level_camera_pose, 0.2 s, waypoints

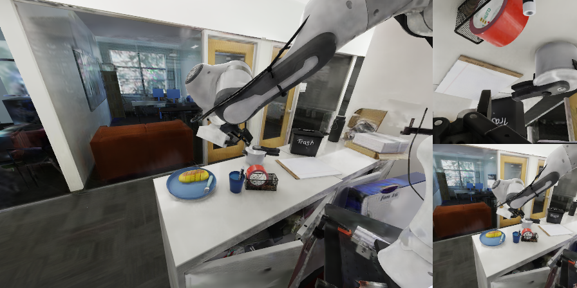R 107 248 607, 49 75 44, -68 0 74, 84. Camera 500, 1 39 92, 100 -3 0
R527562402549575544432500574084

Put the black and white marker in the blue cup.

done
